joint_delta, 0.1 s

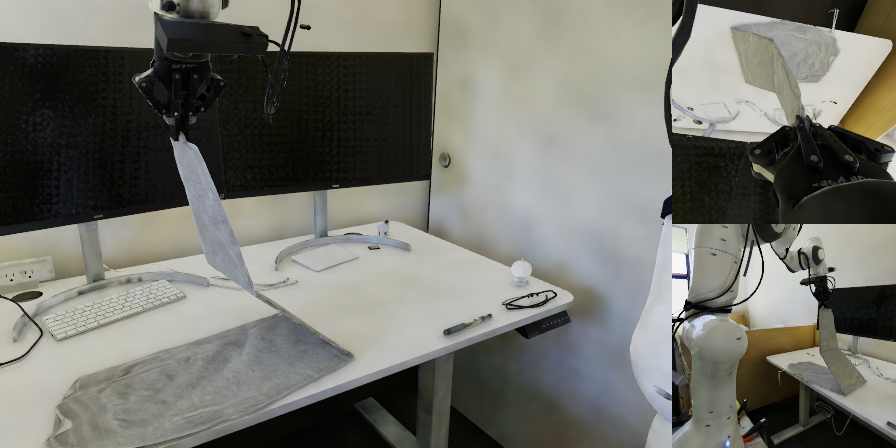R joints 6 9 16 -93 -9 121 20, 653 236 420, 33 4 -94, -12 99 1, 9. Camera -106 410 505, 82 -48 -30, -51 -86 0

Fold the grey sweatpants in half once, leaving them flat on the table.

R524522506495466524561491
